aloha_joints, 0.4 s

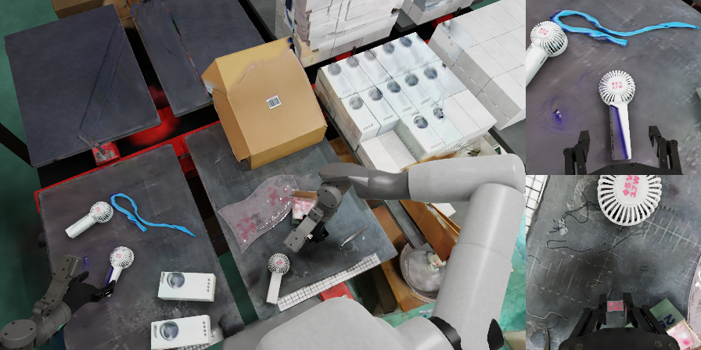R joints 97 52 -126 -106 23 17 52, 325 -177 23, -11 22 -97, 91 42 -1, 20. L joints 0 63 -3 -91 -24 37 -57, 448 395 79, 48 -43 -76, -66 -75 0, 72. Camera 121 66 1043, 39 -18 -90, -42 -91 0
[0.005, 1.103, -0.046, -1.584, -0.412, 0.640, -0.993, 1.00, 1.693, 0.913, -2.195, -1.849, 0.399, 0.290, 0.901, 0.27]

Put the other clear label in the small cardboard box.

[0.005, 1.103, -0.046, -1.584, -0.412, 0.640, -0.993, 1.00, 1.754, 0.942, -2.178, -1.888, 0.415, 0.305, 0.955, 0.26]
